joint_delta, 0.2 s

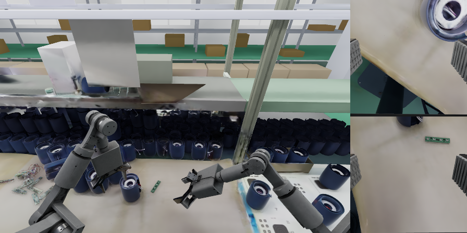R joints -73 91 75 -113 41 79 -25, 444 -20 187, 24 64 -73, 93 -36 0, 81. L joints 36 110 -86 -86 -10 131 -78, 472 244 187, -1 1 -100, 64 -77 -1, 81. Torso joints 154. Base. Camera 54 -2 790, 84 0 -55, 0 -100 0

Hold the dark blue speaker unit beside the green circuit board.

B510499500
